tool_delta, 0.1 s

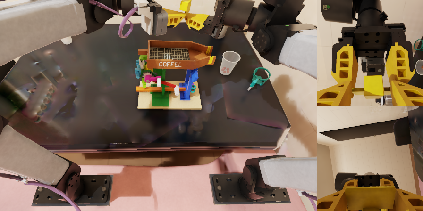R 77 190 425, -90 0 45, -7 99 -13, 47. L 53 183 403, 99 8 6, -7 99 -12, 37. Camera 547, 0 82 57, 100 0 0

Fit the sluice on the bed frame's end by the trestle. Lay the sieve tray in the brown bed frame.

R500500500500500500454 L500500500500500500501
